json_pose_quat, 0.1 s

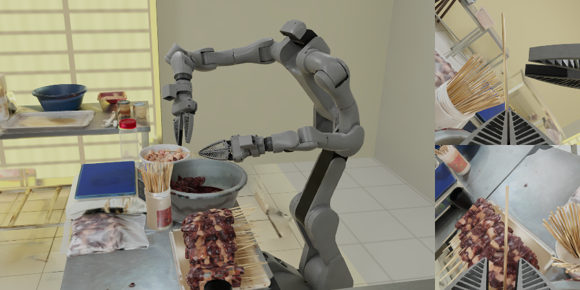R 560 174 350, 18 63 -75, 56 -70 -44, 32. L 487 173 291, 92 -36 -15, -9 -58 81, 0. Camera 968 1692 905, -32 -88 -34, -94 34 0
{"right": {"position": [0.560, 0.174, 0.350], "rotation": [0.298, -0.902, -0.251, -0.185], "gripper": 0.032}, "left": {"position": [0.487, 0.173, 0.291], "rotation": [0.400, 0.726, 0.219, 0.515], "gripper": 0.000}}

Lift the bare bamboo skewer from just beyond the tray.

{"right": {"position": [0.562, 0.183, 0.335], "rotation": [0.297, -0.903, -0.250, -0.187], "gripper": 0.033}, "left": {"rotation": [0.401, 0.725, 0.218, 0.516]}}
